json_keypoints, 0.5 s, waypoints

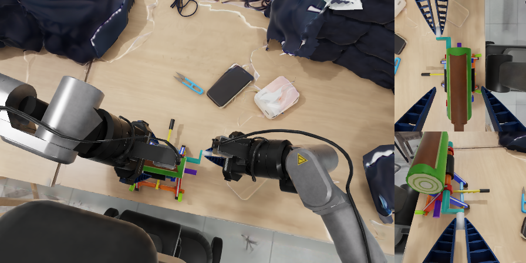R 304 -126 152, -4 74 -67, 100 6 0, 13. L 243 9 240, 2 -34 -94, -100 -6 0, 76. Camera 189 -120 911, 21 6 -98, 26 -97 0
{"right": {"points": [308.6, -214.4, 233.1, 287.5, -126.6, 152.4, 320.0, -124.8, 152.4]}, "left": {"points": [241.5, 50.0, 352.5, 195.8, 6.2, 239.9, 291.2, 11.6, 239.6]}}

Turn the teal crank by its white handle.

{"right": {"points": [308.9, -214.4, 233.6, 281.2, -126.8, 153.1, 327.2, -124.3, 153.2]}, "left": {"points": [241.6, 50.0, 352.6, 195.5, 6.1, 240.0, 291.8, 11.7, 239.8]}}
